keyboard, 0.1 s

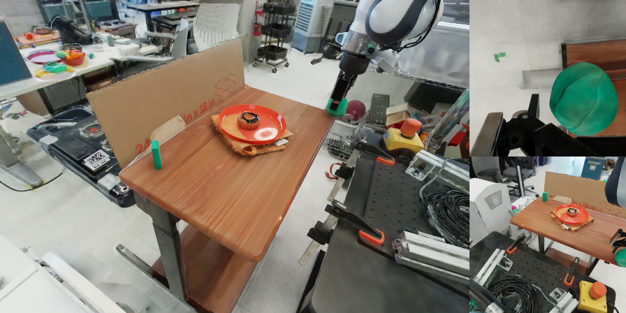R 360 332 680, 0 100 0, -57 0 -82, 87. Camera 366, 5 65 76, 100 -7 0

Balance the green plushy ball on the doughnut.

> x40
